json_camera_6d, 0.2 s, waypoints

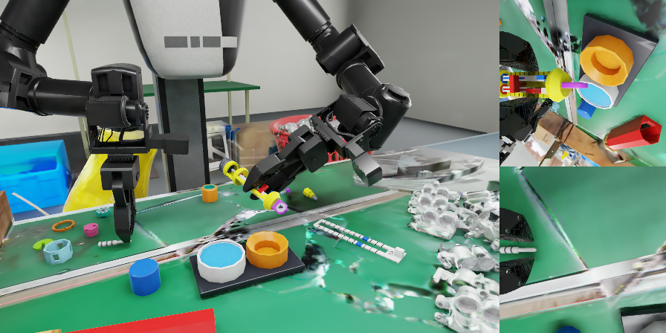R -252 140 628, -5 94 34, 18 34 -92, 20. L 4 49 597, -80 60 2, -37 -47 -80, 33. Camera 366, -2 -94 -34
{"right": {"position": [-0.252, 0.140, 0.628], "rotation": [0.982, -0.016, 0.189, 0.183, 0.342, -0.922], "gripper": 0.020}, "left": {"position": [0.004, 0.049, 0.597], "rotation": [0.470, 0.651, -0.596, -0.369, -0.469, -0.803], "gripper": 0.033}}

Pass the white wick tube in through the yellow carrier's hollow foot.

{"right": {"position": [-0.251, 0.144, 0.629], "rotation": [0.982, -0.017, 0.187, 0.181, 0.341, -0.922], "gripper": 0.021}, "left": {"position": [0.004, 0.049, 0.597], "rotation": [0.470, 0.652, -0.595, -0.368, -0.468, -0.803], "gripper": 0.017}}
